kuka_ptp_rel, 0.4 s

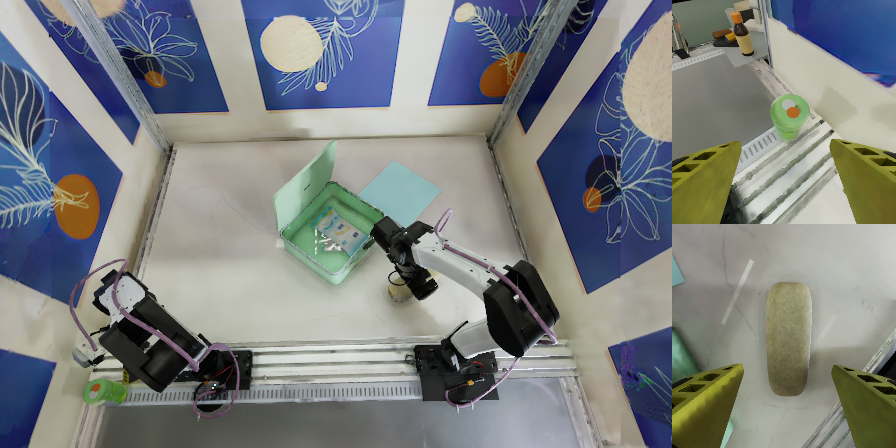R joints 37 82 52 -62 16 97, 203 -217 72, 12 -24 -96, -87 -49 1, 87. L joints 50 71 35 -62 -54 -100, -14 503 108, -68 47 -56, 56 83 1, 88. Camera -154 -23 971, 50 1 -86, -3 -100 -2

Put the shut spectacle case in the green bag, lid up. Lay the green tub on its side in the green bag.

R: PTP_REL {A1 -0.06, A2 -0.01, A3 0.29, A4 -0.21, A5 -0.14, A6 -0.13}
R: GRIP(85.9)
L: GRIP(87.4)
